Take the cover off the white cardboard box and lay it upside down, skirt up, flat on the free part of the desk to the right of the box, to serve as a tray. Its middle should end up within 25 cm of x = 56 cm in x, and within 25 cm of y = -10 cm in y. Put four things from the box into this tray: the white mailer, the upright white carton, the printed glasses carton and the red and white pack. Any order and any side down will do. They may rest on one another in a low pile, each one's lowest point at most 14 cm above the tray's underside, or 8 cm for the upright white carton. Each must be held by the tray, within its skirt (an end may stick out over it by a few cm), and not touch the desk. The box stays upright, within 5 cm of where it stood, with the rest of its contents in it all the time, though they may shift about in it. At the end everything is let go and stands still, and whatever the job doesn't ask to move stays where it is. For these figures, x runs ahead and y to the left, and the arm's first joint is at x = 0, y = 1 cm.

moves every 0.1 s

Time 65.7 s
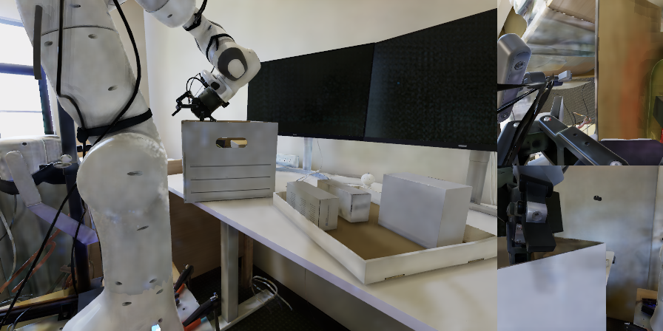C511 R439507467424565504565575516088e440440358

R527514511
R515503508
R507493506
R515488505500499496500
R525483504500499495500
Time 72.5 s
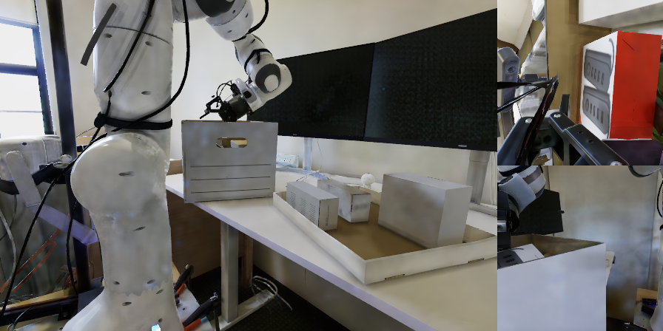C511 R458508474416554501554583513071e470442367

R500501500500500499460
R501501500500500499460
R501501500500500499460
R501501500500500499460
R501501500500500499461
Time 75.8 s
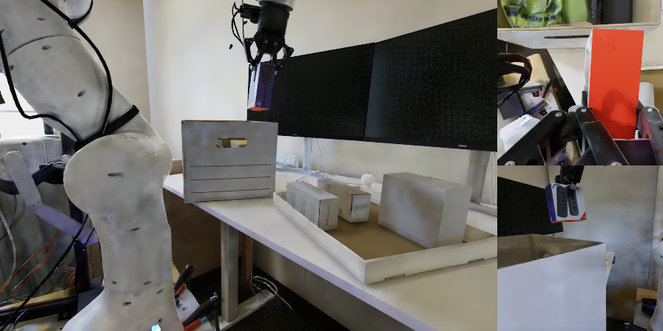C511 R511475422483596521597512523038e425443349

R547544434501495499490
R548551437502496499490
R548555438502496499490
R548556439502496499490
R548556440502495499490
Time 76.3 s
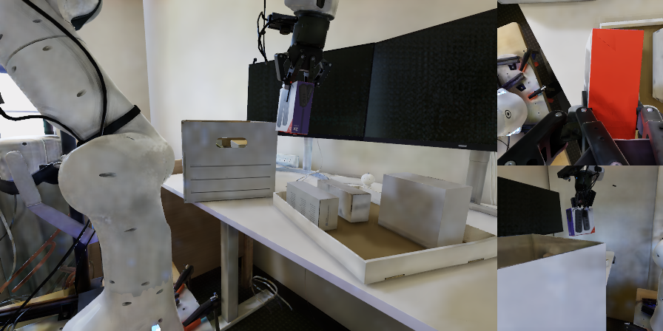C511 R530491398486597521597509524038e428442348

R549556441502495499490e526492494
R550556441502495499490
R550557442503496499490
R549558442503496500490
R545565447502496500490
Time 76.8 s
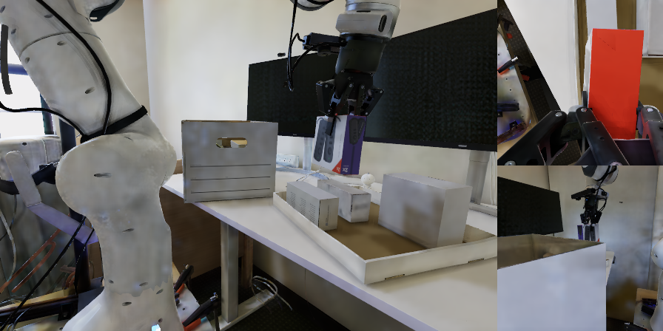C511 R550510375489597523597505525038e438440347

R542571451502495500490
R529581467501495501490
R517588480501496502490
R506579491500496502490
R499566497501496502490
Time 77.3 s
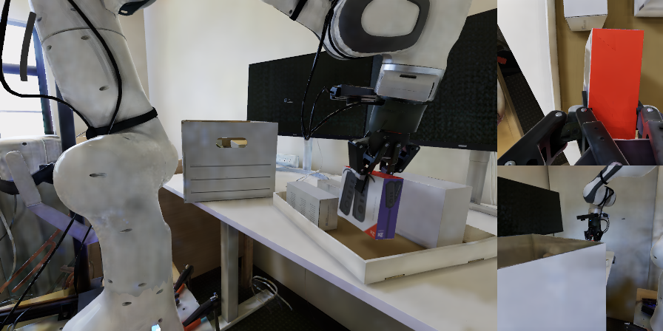C511 R560536364489597523596505526038e452438347

R496548500501496501490
R496536502502497500490
R495523504502497500490
R495515505502497500490
R495510506502497500524
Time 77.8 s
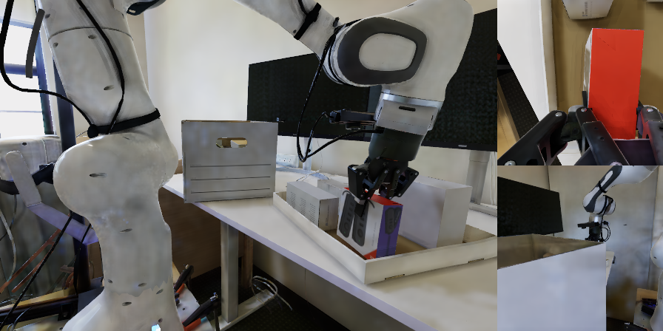C511 R560546363489597522596505527038e455438347

R496509506502497501524
R495508506502497501524
R495508506502497501518
R496508505502498501509
R497507503
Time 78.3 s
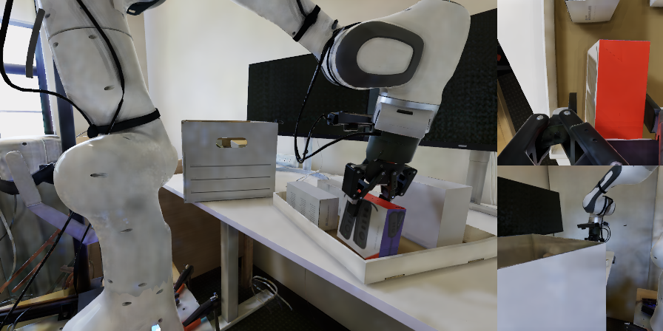C511 R559547364488597522596505529062e456438347

R499505501
R500502500
hold
hold
hold
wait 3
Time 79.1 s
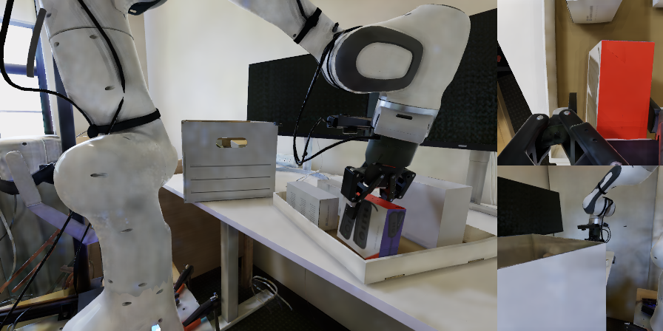C511 R559548364487597523596506529062e456438347

hold
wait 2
R503485497
R504470493
R504451491
R501437489
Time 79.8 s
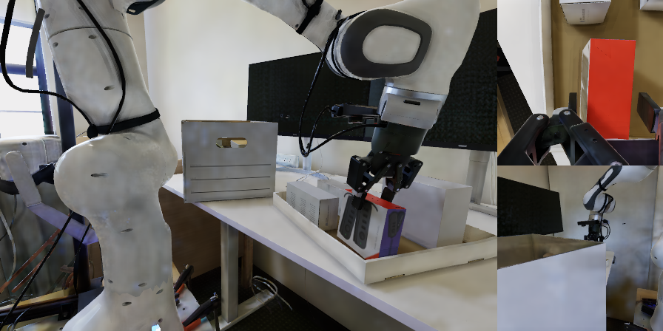C511 R562540364489596524596504529062e455438347

R498423489
R496415490
R495423490497501502500
R495435491497502503500
R495461491496502503500
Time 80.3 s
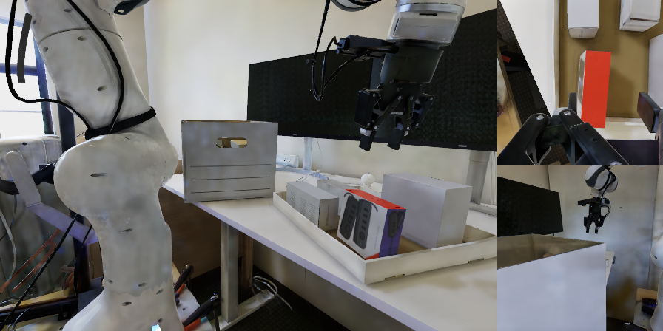C511 R562514363490596526595501531062e449438346

R496482491496503504500
R496497491496503504500
R496502491496503505500
R496503491496503505500
R496502492496503504500
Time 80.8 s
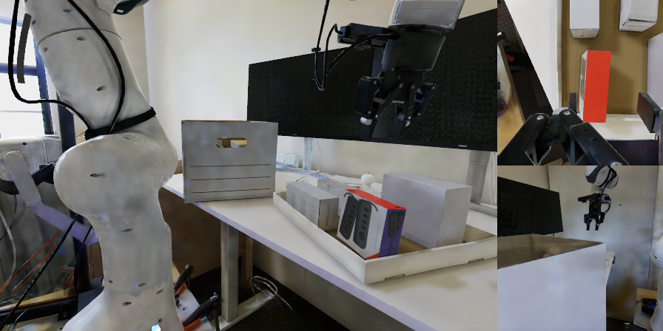C511 R562509362489596525595502530062e449438346

R498501494497502503500
R499500497498501502500
hold
hold
hold
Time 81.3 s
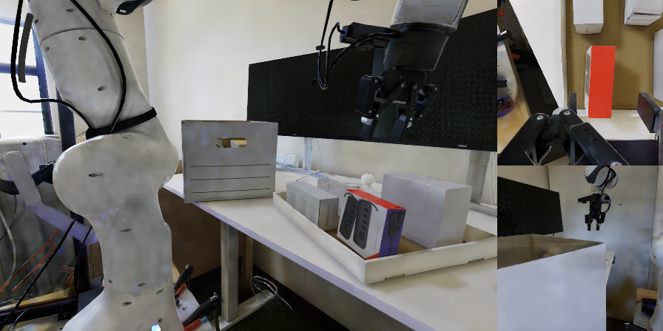C511 R561510361488596523596505529062e450438346

hold
hold
hold
hold
hold
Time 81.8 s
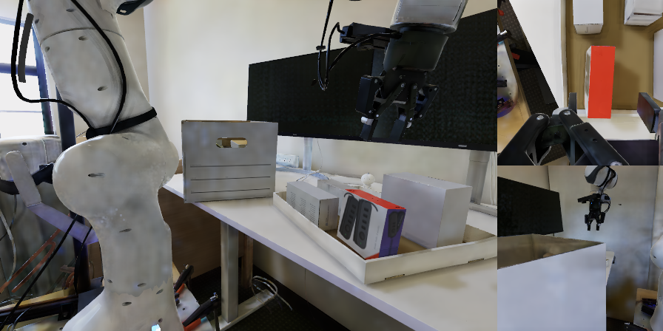C511 R561510361488596523596505529062e450438346

hold
hold
hold
hold
hold
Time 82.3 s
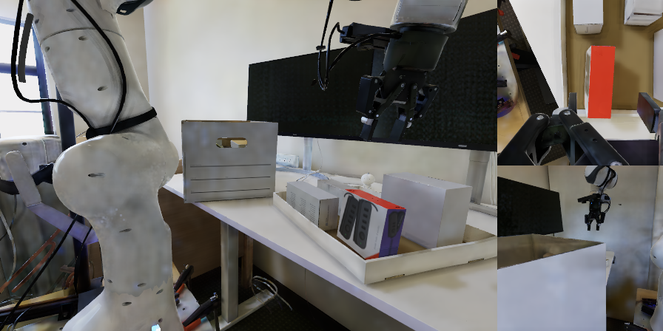C511 R561510361488596523596505529062e450438346

hold
hold
hold
hold
hold
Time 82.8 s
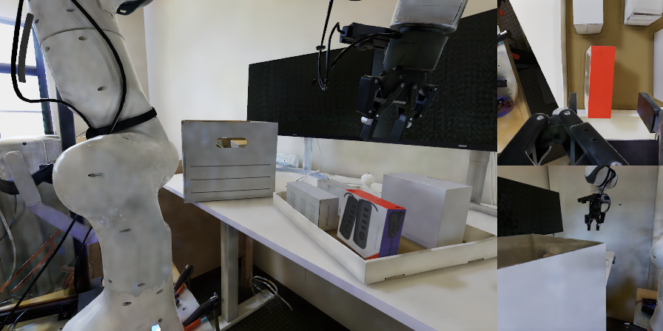C511 R561510361488596523596505529062e450438346

done
